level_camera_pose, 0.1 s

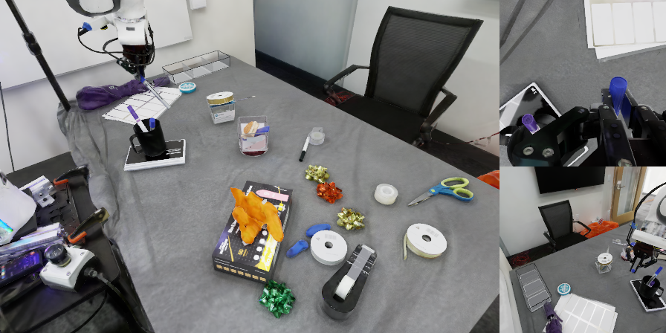R -376 368 876, -25 93 28, 53 -11 84, 16. Camera 604, -3 67 74, 100 5 0
R406592469475593528553489584016

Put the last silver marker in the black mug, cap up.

R400579451455581538563499578001
